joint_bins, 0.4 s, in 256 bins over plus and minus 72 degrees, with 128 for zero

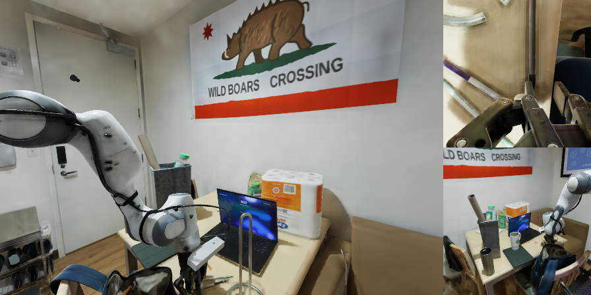R joints -15 36 -3 -119 -25 157 -90, 547 -193 19, -1 -19 -98, -100 -7 3, 29. Camera 211 -619 582, 75 66 -12, 66 -75 -2

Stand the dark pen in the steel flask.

129 128 128 128 128 128 128 82
